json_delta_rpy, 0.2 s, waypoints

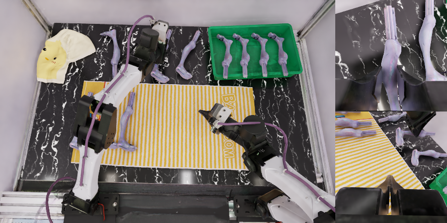R 306 -80 153, 59 78 -21, 80 -55 24, 0. L 589 72 70, 75 -30 -59, -34 -94 4, 27. Camera 63 40 911, 31 0 -95, 1 -100 1

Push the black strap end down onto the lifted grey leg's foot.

{"right": {"position": {"x": 1.5, "y": 24.4, "z": -0.1}, "rotation": {"roll": 2.3, "pitch": -3.2, "yaw": 4.4}}, "left": {"position": {"x": -37.2, "y": -4.2, "z": 30.8}, "rotation": {"roll": -4.2, "pitch": -0.6, "yaw": -1.9}, "grip": 0.00}}
